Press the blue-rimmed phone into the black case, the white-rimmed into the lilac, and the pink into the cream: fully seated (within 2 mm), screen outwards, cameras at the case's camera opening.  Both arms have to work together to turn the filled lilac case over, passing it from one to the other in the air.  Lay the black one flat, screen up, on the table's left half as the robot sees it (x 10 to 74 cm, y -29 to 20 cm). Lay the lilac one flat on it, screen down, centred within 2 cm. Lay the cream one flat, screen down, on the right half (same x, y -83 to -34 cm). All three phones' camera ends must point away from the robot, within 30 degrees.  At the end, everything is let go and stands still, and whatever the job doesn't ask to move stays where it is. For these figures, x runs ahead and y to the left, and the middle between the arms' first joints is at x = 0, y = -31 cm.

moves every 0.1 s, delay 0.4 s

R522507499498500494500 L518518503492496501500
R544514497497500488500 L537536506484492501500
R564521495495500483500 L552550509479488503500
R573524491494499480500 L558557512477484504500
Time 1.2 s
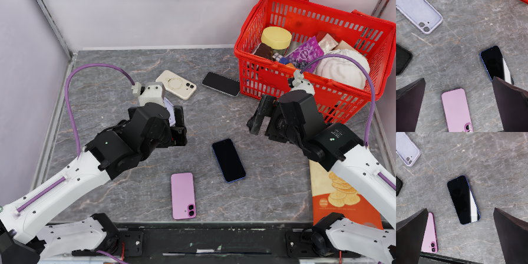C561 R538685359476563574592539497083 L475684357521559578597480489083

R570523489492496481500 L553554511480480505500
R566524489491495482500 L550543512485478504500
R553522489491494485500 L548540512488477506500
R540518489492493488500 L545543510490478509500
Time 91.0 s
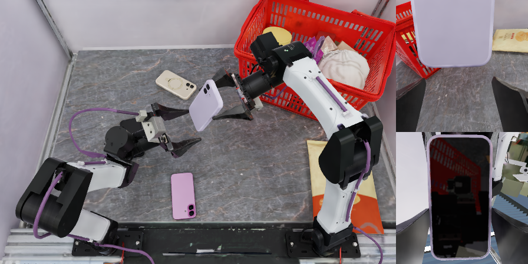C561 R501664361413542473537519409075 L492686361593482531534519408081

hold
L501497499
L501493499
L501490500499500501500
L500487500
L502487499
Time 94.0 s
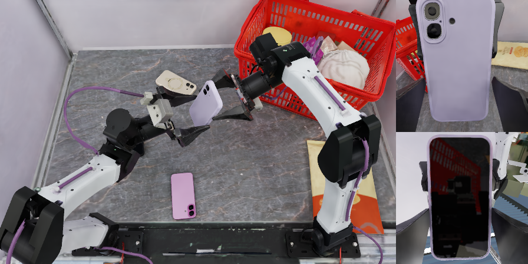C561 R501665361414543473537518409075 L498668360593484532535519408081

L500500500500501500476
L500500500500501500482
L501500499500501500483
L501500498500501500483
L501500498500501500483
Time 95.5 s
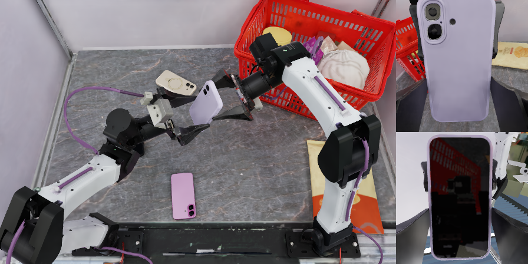C561 R501665361414542473538518409081 L498669360593485532535518408075

R499505501 L499497500
R505506504498502499500 L500497500
R510508506497503498500 L500497500
R518511509496506498500 L500497500
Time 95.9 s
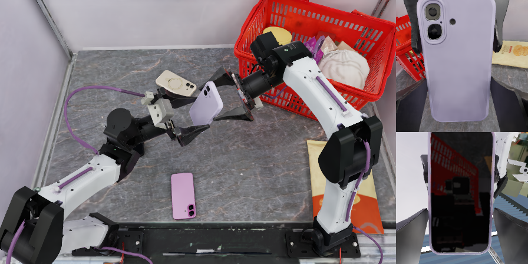C561 R501664360413542473537520409082 L498669360593485532535518408075

R523514509494508497500 L499498500
R528517510493509497500
R530516510494510497500
R526514509494508498500
R522513506495507498500
R513510503496504498500
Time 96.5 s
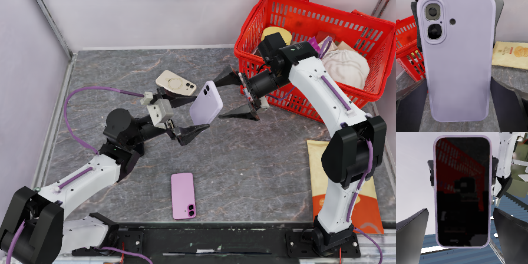C561 R507666364412542478531515406082 L498668360593484532535519408075

R506509499497502499500
R502506497
R501506497
R501505497
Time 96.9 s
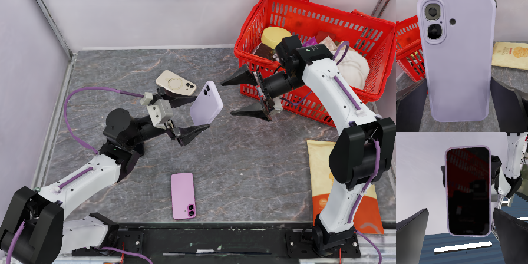C561 R515668368411543484522511403082 L498668360594484531534519408075

R500506497
R500505498
R500503499
hold
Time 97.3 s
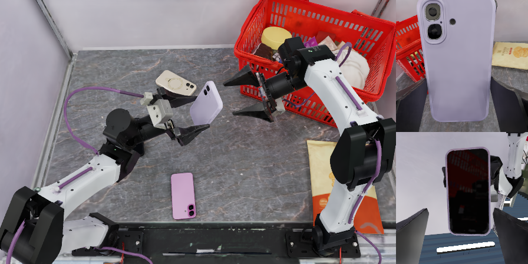C561 R515669367411543484522510403082 L498668360594484531534519408075

hold
hold
R519509496515498494500 L485518507486491502490
R538517491531496488500 L471535514472481505490
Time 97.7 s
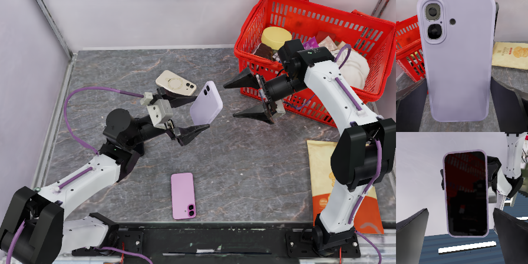C561 R515670367411543484522509403082 L498668360594484531534519408075

R556525487544494482500 L457551520460472507490
R565529485552492478500 L448559526454465509490
R566533485554488473500 L444567528451462511490
R566538486553486468500 L442575527449460513490
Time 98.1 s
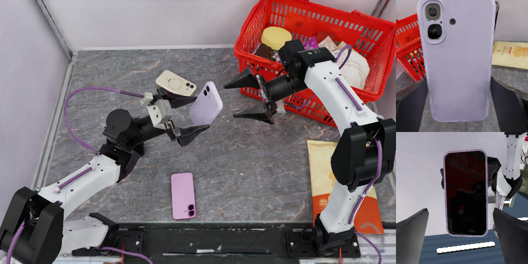C561 R518671366412545486523516404082 L496671360593487535537513408075

R568541489550484464500 L441575525450459515490
R570542490548484460500 L440567524453459516490
R573541491544482456500 L439563524456458518490
R576540492541482452500 L437563521458458520490
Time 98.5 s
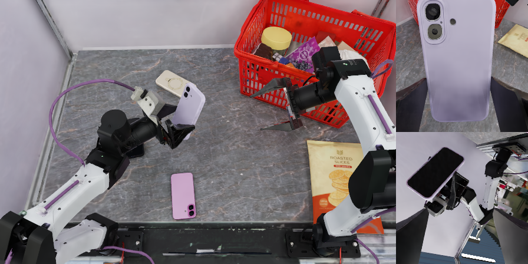C561 R537676359422562509533552421082 L482687366576516563565483426075

R579539493536481448500 L435564518460459523490
R582540494531482445500 L434562515462459525490
R585538494525482442500 L442550512469465523490
R587536494520483440500 L450539508475471521490
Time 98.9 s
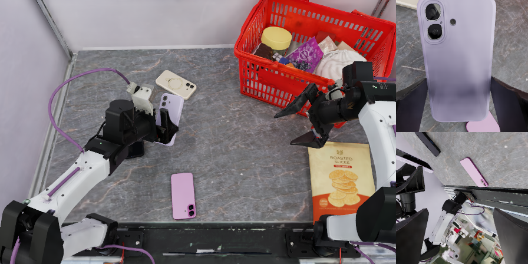C561 R556685353444577532560564452082 L466707373543557570590473466075

R579529498515486446500 L465520501484480514490
R569522501511488453500 L477506499491488509490
R550512506507492467500 L485499497496493505490
R534505509504495478500 L489496498498495504490
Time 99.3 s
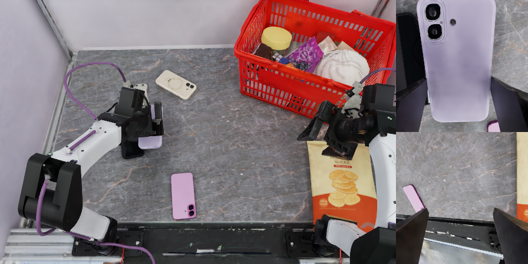C561 R576696347477584548590538478082 L452725378507584554599489504075

R522500511502497486500 L490496499498496503490
R516499510501499490500 L491496499498496503490
R514500508501500492500 L492496500499497502490
R512500508500500493500 L495498500
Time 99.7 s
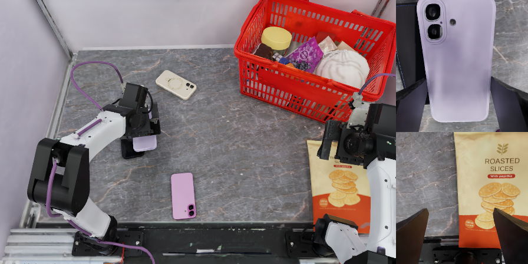C561 R589701345499584555599509489082 L448727378498587549599495512075

R510501507500500495500 L497500499
R507501505500500497500
R503499503
R501498501
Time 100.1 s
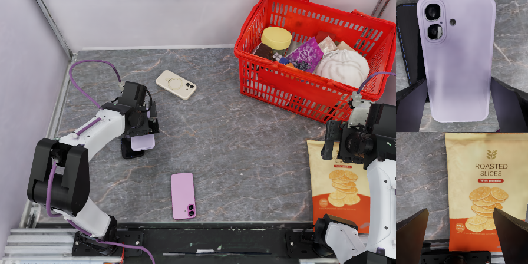C561 R591701346503583556599503490082 L446726378495588548599498515075

hold
hold
hold
L492504500
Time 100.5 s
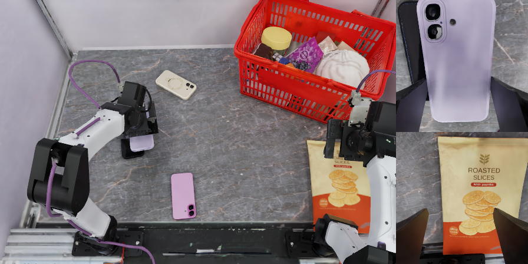C561 R593701347505583556600500491082 L446726377494588547599498515075

L482508499
L475512498
L473516495
L484515494500504499490
L494512497501505499490
L503510500502506498490
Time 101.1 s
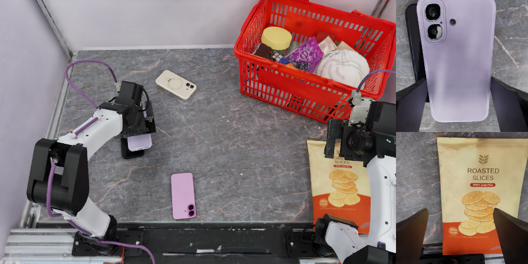C561 R593701347505583556600500491082 L440727378492588547598499519075

L506511500502506498490
L505512499501505498490
L504512498500504499490
L504510498500504499490
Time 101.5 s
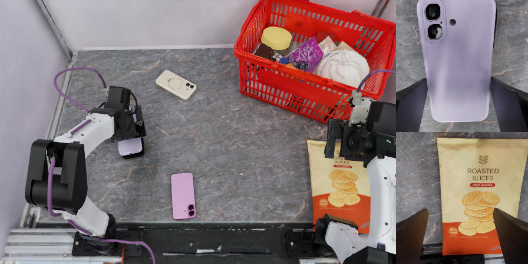C561 R593701347505583556600500491082 L435731377491588546598500520075

L504510497500504499490
L504510496499504499490
L504510495498504499490
L504509496498504499490
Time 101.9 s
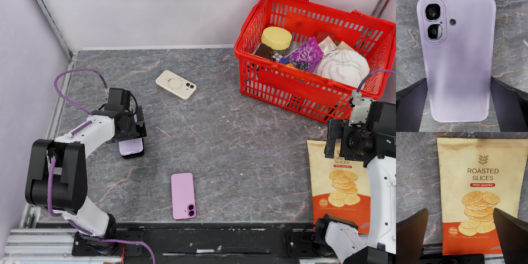C561 R593701347505583556600500491082 L435732378492587548598499520075

L504508496498504499490
L503507496499503499490
L502503498
hold
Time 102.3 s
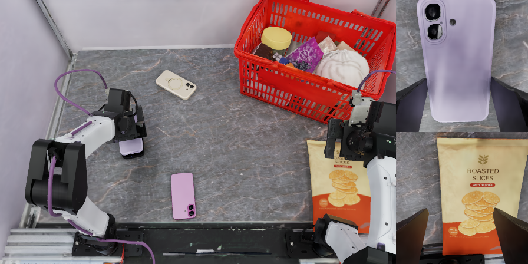C561 R593701347505583556600500491082 L435733377492587548598499519075

L501499501
hold
hold
hold
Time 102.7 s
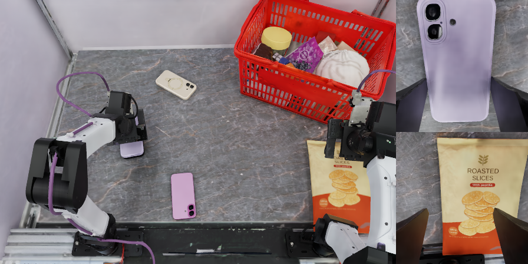C561 R593701347505583556600500491082 L436735376494588547599498516075

hold
L500499500500499500514
L500499500500499500507
L499499500500499500507
hold
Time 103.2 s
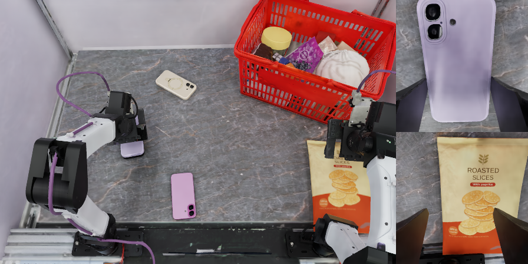C561 R593701347505583556600500491082 L436735377494588547599498516075

hold
hold
L500500498
L500500498
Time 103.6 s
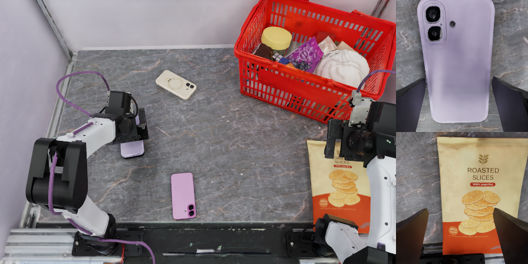C561 R593701347505583556600500491082 L436734377494587548599498516081

hold
hold
hold
hold
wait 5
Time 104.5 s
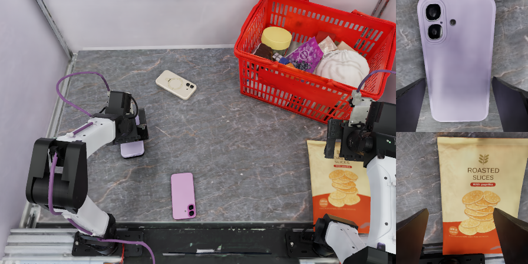C561 R593701347505583556600500491082 L436735376494588547599498516081

L500490501
L500482501
L500470502
L500462502
L506459508500503500500
L511459512500507500500
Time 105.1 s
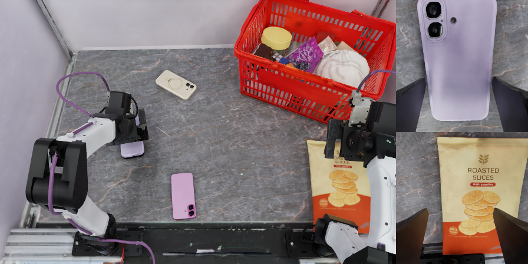C561 R593701347505583556600500491082 L436734376494588547599498516081

L526475530501515499500
L539493545501522499500
L550512556501529499490
L554520562502532500490
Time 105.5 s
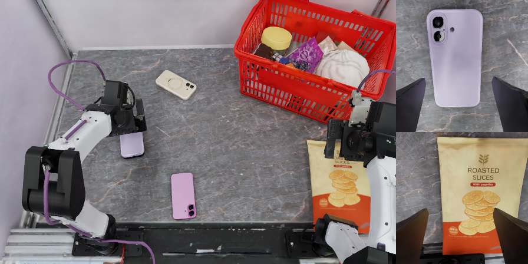C561 R593701347505583556600500491082 L437720381495586551599496516081

L554515566507534499490
L555507572512534499500
L556503574515534499500
L556505572515534499500
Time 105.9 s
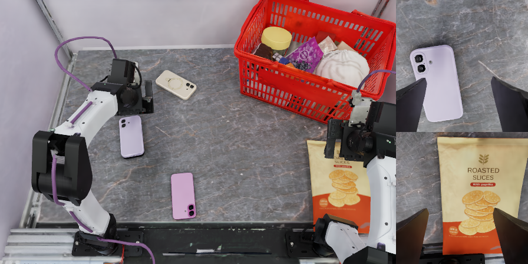C561 R593701347505583556600500491082 L448718396506585552600495497072

L554509566514532500500
L551512561513530500500
L544515549510524501500
L537518539507519501500
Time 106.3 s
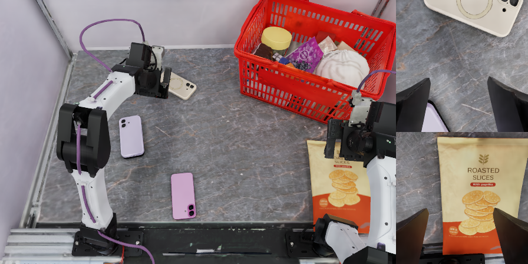C561 R593701347505583556600500491082 L462719418523580556595495469070

L528520524503513501500
L522521515501509501500
L515518505499507501500
L511515501499506501500
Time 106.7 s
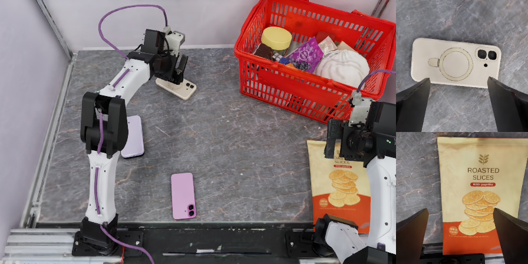C561 R593701347505583556600500491082 L474722437535573559586499450070

L509511499499505500500
L509510499500505500500
L509510499500505500500
L508510499500505500500
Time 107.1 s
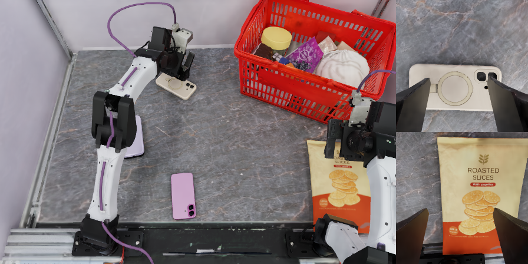C561 R593701347505583556600500491082 L477724441537572559585500447070

L508509500500504500500
L506508500500503500500
L504503501
L502498502
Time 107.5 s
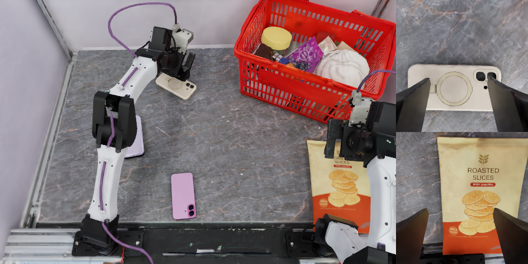C561 R593701347505583556600500491082 L478725440538572558584500445070

L500495503
L499495503
L499496502
L499496502
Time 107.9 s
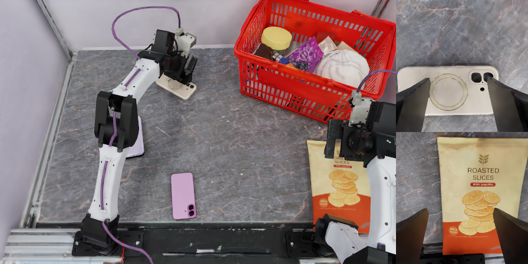C561 R593701347505583556600500491082 L480728440539573555582499443070

L500497501
L500497500
hold
hold
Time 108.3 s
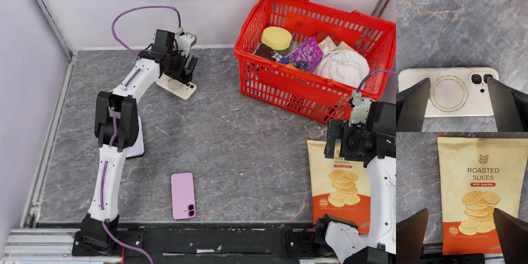C561 R593701347505583556600500491082 L480728440540573556582500443070

hold
L505501507502500499500
L511503514504501498500
L513508518505501497500
L514518518503501497500
L511529510
L508530507
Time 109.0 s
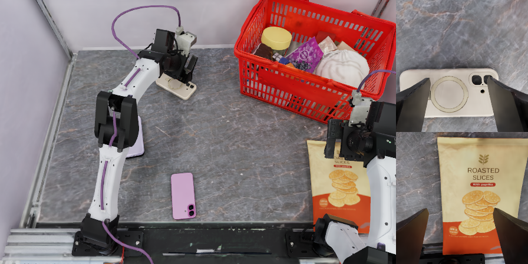C561 R593701347505583556600500491082 L480726442540571558582501443070

L505528503
L503523502498499500500
L500517497498500500500
L497514491496501502500
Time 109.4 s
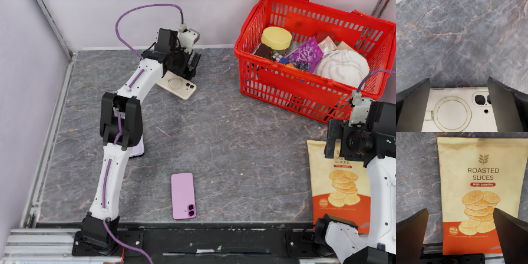C561 R593701347505583556600500491082 L483731446542568560581501442070

L494513484495506502500
L492511477495511503500
L490507471495517504500
L488504465494521505500
